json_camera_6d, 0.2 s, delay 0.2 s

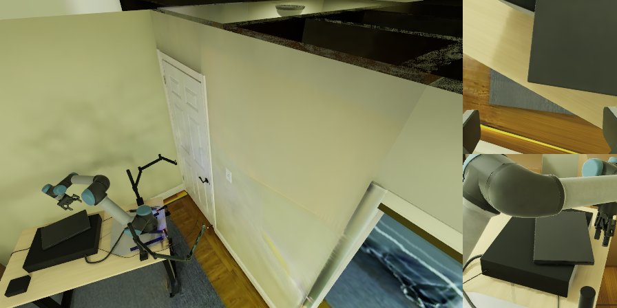R -1388 465 1984, 40 65 65, -65 70 -29, 85. Camera 1686, 0 -78 -63
{"arm": {"position": [-1.388, 0.465, 1.984], "rotation": [0.641, 0.308, -0.703, -0.654, 0.698, -0.292], "gripper": 0.085}}

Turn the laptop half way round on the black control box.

{"arm": {"position": [-1.351, 0.424, 2.008], "rotation": [0.571, 0.191, -0.799, -0.636, 0.718, -0.282], "gripper": 0.085}}
